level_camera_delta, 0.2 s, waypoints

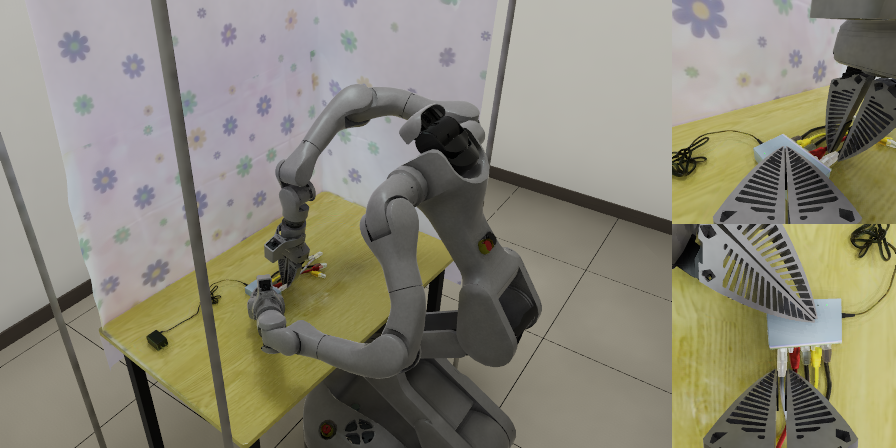R -148 1214 1461, -12 99 10, -73 -15 66, 10. L -222 1203 1415, -20 36 91, 98 0 21, 0. Camera 1241, 0 56 83, 100 0 0

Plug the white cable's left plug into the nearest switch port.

R500500499500500500490 L503509497498500499500
